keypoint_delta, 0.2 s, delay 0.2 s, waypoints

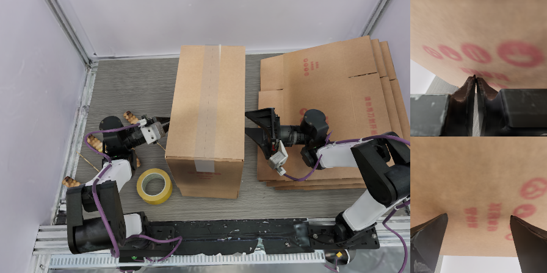R 93 772 452, -100 2 5, -2 -100 2, 84. L -128 758 465, 90 1 43, 37 50 -78, 0. Camera 963, -4 88 47, 100 5 0

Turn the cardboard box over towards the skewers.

R491497503498496500501496499 L507502496498499505497499505
